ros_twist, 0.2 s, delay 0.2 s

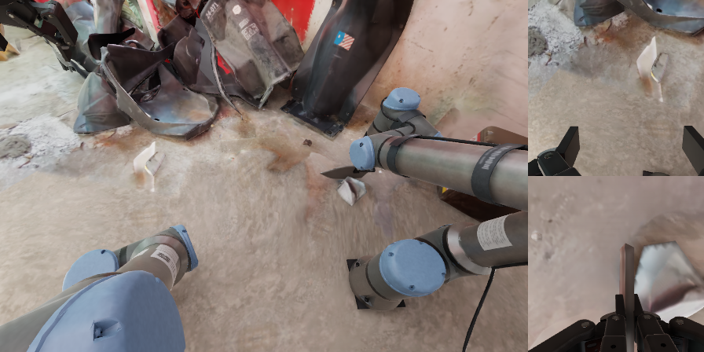R 367 -370 69, 0 3 -100, -100 -2 0, 7. L 324 388 513, 25 27 -93, 10 -96 -25, 87. Camera -110 6 749, 56 -5 -83, -4 -100 3

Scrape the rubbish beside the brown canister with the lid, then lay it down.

right_twist: {linear: {x: -0.046, y: 0.035, z: 0.000}, angular: {x: 0.00, y: 0.00, z: 0.73}}
right_gripper: {position: 0.000}
left_twist: {linear: {x: 0.000, y: 0.000, z: 0.000}, angular: {x: 0.00, y: 0.00, z: 0.00}}
left_gripper: {position: 0.088}
